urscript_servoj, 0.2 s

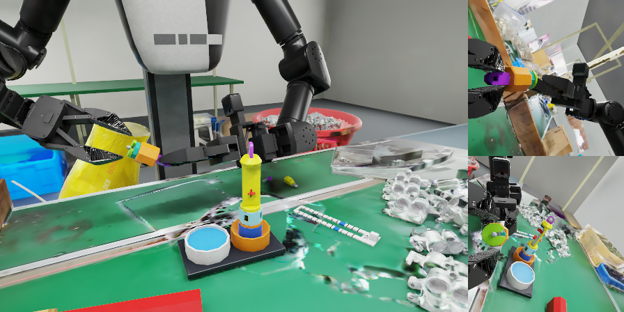R joints 36 -29 -26 -124 -54 53 49, 276 -197 203, 44 84 -32, 44 -51 -74, 43. L joints -24 27 -73 -66 2 -51 -10, 285 -125 161, 11 -99 5, -89 -12 -44, 18. Camera 835 -222 366, -85 39 -34, 42 91 -2
servoj([0.6317, -0.5096, -0.4472, -2.1723, -0.9362, 0.9199, 0.8565]) # right
rq_move(136) # right
servoj([-0.4132, 0.4750, -1.2657, -1.1481, 0.0383, -0.8896, -0.1725]) # left
rq_move(206) # left

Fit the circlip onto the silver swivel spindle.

servoj([0.6441, -0.5062, -0.4775, -2.1763, -0.9570, 0.9274, 0.8588]) # right
rq_move(251) # left
